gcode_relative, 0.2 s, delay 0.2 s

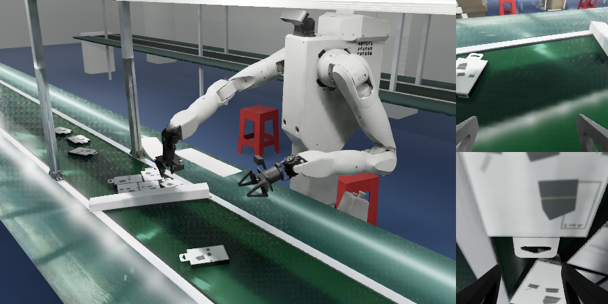R 646 -265 46, 6 -23 -97, 95 33 -2, 55. L 450 238 151, 94 -2 -34, -2 -100 2, 89. Camera 1061 1696 879, -33 -88 -34, -94 35 0

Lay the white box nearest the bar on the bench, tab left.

T1 G91 G1 X2.7 Y0.4 Z-11.5 A0.0 B0.0 C0.0 S54.9
